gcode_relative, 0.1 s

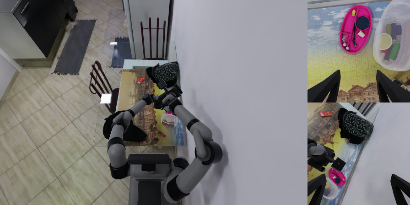R 454 -112 484, 80 0 -60, 37 -79 49, 89. L 535 -83 137, -4 -49 -87, -100 8 0, 49. Camera -142 -22 1352, 51 1 -86, 2 -100 0

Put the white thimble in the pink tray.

M2
